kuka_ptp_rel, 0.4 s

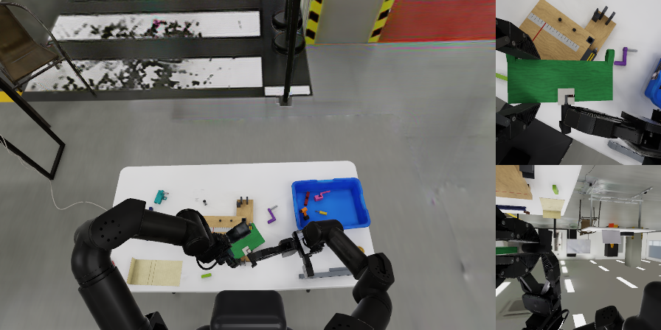R joints -48 -38 65 -69 93 -66 -66, 307 -24 181, -29 95 7, 0 -8 100, 16. L joints 46 155 39 -130 130 27 24, 321 61 190, 16 -19 -97, -84 -54 -3, 67. Camera 55 -30 1339, 49 2 -87, 1 -100 -2

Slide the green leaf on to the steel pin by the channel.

R: PTP_REL {A1 -0.24, A2 -0.20, A3 0.11, A4 0.27, A5 0.47, A6 -0.07, A7 -0.85}
R: GRIP(30.4)
L: PTP_REL {A1 -0.01, A2 0.05, A3 0.01, A4 -0.01, A5 0.03, A6 0.04, A7 -0.07}
L: GRIP(26.1)
